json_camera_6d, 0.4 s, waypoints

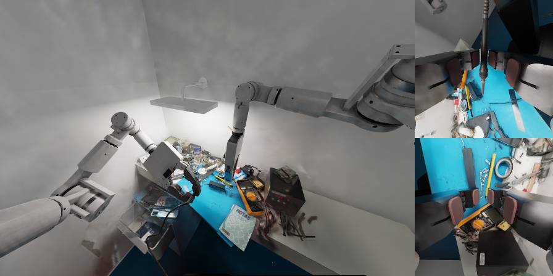R 122 225 635, -2 86 50, 48 -43 76, 29. L -50 257 508, 73 67 -18, -65 75 12, 25. Base. Camera 580, 0 -87 -50
{"right": {"position": [0.122, 0.225, 0.635], "rotation": [-0.875, -0.257, 0.409, 0.483, -0.432, 0.762], "gripper": 0.029}, "left": {"position": [-0.050, 0.257, 0.508], "rotation": [-0.213, -0.028, -0.977, -0.655, 0.746, 0.121], "gripper": 0.025}, "base": [0.000, 0.000, 0.000]}

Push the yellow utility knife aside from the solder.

{"right": {"position": [0.120, 0.227, 0.638], "rotation": [-0.876, -0.253, 0.410, 0.482, -0.436, 0.760], "gripper": 0.029}, "left": {"position": [-0.050, 0.257, 0.508], "rotation": [-0.213, -0.029, -0.977, -0.655, 0.746, 0.121], "gripper": 0.024}, "base": [0.000, 0.000, 0.000]}
